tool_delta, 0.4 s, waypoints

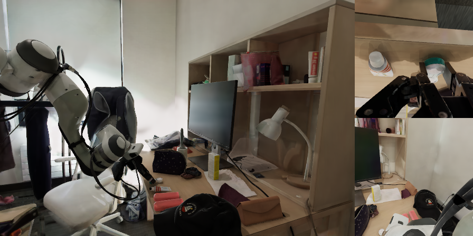R -122 411 837, 57 79 24, -42 2 91, 30. Camera 432, 0 12 99, 100 -1 0

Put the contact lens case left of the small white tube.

R499499502500501503470
